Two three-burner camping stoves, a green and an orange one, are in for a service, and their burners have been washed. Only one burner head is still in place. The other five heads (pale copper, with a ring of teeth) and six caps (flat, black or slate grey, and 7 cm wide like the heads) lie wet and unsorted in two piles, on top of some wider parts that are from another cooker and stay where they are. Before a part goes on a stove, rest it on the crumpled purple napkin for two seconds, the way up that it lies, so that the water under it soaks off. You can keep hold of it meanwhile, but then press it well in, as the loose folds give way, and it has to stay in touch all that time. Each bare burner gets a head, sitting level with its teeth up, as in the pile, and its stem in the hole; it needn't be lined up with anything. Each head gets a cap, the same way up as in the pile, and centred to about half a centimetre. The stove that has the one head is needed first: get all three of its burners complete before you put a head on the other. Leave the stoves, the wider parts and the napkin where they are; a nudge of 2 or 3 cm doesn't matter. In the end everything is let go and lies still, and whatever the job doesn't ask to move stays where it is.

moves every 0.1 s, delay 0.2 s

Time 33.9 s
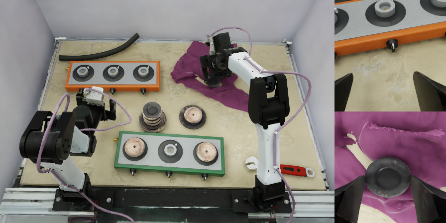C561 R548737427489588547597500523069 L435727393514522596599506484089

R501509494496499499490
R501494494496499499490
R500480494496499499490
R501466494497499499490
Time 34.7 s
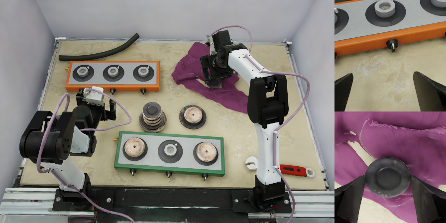C561 R549735424490591539597500523069 L435727393514522596599506484089

R496464513509499502490
R495463517510499502490
R494462519512499503490
R494465519511499503490
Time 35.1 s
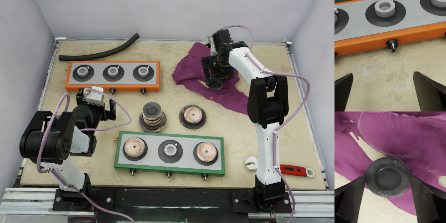C561 R550734420492594534597500523069 L435727393514522596599506484089

R496475512509499502490
R497472506507499501490
R497468502506499501490
R495467488505497501490
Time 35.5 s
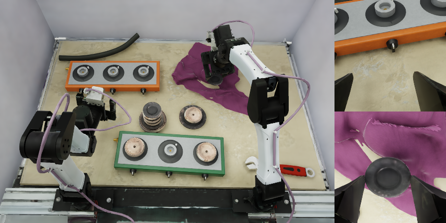C561 R549730424490592539597500523069 L435727393514522596599506484089

R494469474503495501490
R493478459501492500490
R492488453500491499490
R491497453500489499490
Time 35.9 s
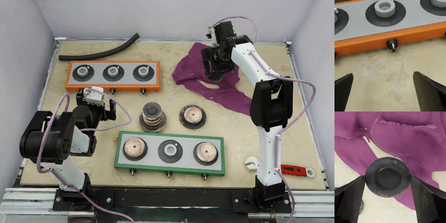C561 R547721421489590543597500525069 L435727393514522596599506484089

R490502455500488500490
R491502457501488500490
R491500458501487500490
R490499458502487500490
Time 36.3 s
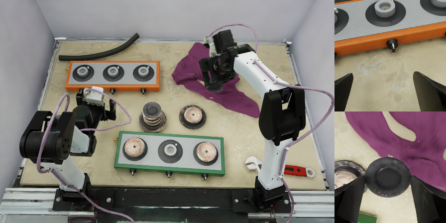C561 R545719406486590540595500533069 L435727393514522596599506484089

R489499457501486501490
R490502456501486500490
R491503455500486500490
R491504455500486500490
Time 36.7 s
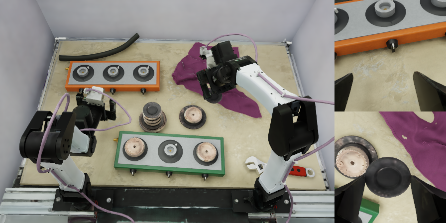C561 R542717392481590539590500543069 L435727393514522596599506484089

R491504454499485500490
R491505454499486500490
R492505453499486500490
R493507452498487499490
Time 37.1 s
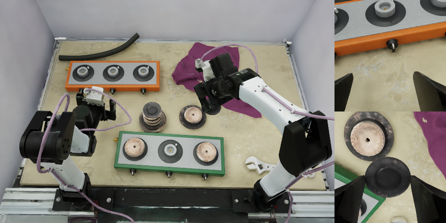C561 R538715379476589538584500554069 L435727393514522596599506484089

R493508451497487499490
R494509451497488498490
R496511449496488497490
R498513449495490497490
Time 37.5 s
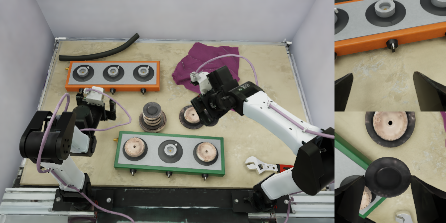C561 R534713366470588537577500564069 L435727393514522596599506484089

R500514453495492496490
R503515462495496496490
R502518471497498497490
R501521478498500498490
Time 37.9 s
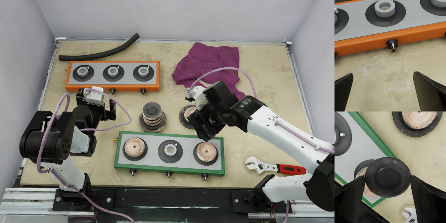C561 R531712352465588533568500573069 L435727393514522596599506484089

R501521484
R502519489
R503517493499502498490
R506517493498502498490
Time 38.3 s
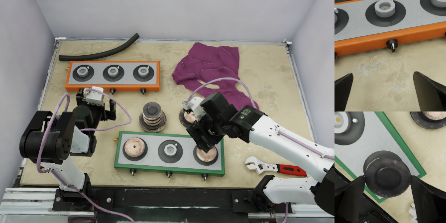C561 R530715345464588530566501575069 L435727393514522596599506484089

R506517493498502497490
R506518493498502497490
R506518492497502497490
R506517493497502497490
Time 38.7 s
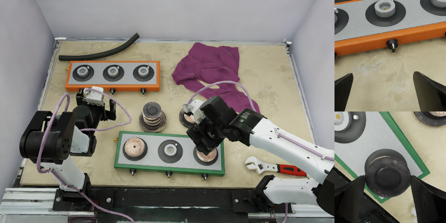C561 R530716343465589530566501575069 L435727393514522596599506484089

R506515495498502497490
R505513497498501497490
R505513497499501497490
R505512498
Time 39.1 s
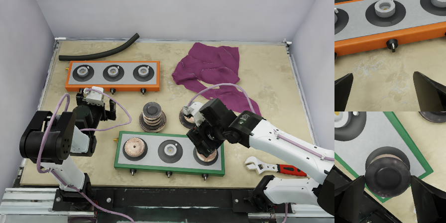C561 R531718342466589529567501575069 L435727393514522596599506484089

R505512498499501497490
R504510498
R502506499
R500504500
